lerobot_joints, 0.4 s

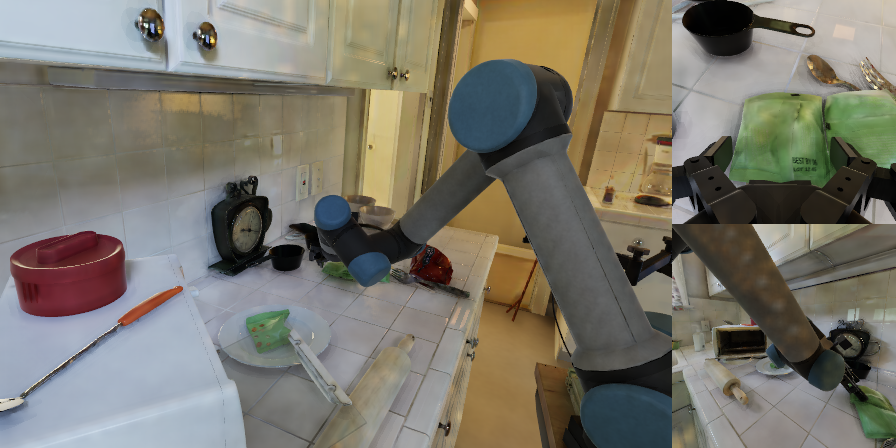R joints -227 -54 106 -173 -124 42, 465 -500 30, -11 -69 -71, -99 15 1, 85. Camera 511 505 469, -3 -95 -31, -100 1 6
{"j1.pos": -226.9, "j2.pos": -54.4, "j3.pos": 106.1, "j4.pos": -173.0, "j5.pos": -123.6, "j6.pos": 41.7, "grip.pos": 100}

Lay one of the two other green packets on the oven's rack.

{"j1.pos": -227.2, "j2.pos": -53.2, "j3.pos": 106.0, "j4.pos": -174.8, "j5.pos": -123.4, "j6.pos": 41.4, "grip.pos": 100}
